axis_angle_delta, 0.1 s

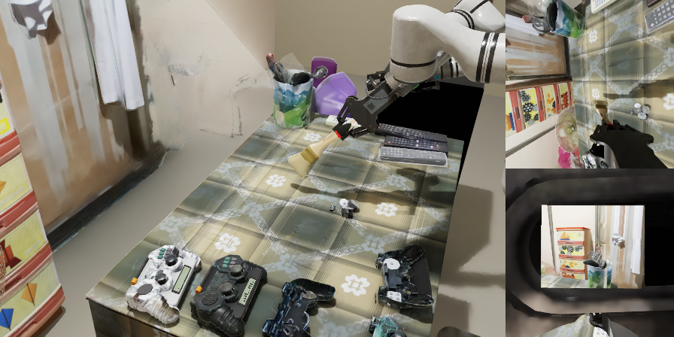R 433 -318 145, 92 27 -27, 28 -96 0, 66. L 392 78 179, 62 19 -76, -78 5 -63, 19. Camera 146 961 634, 39 -76 -52, -89 -46 0

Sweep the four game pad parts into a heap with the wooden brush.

left position: 0.1 -1.2 -1.1; rotation: -0.57 -0.31 0.76 21.9; gripper: 0.0
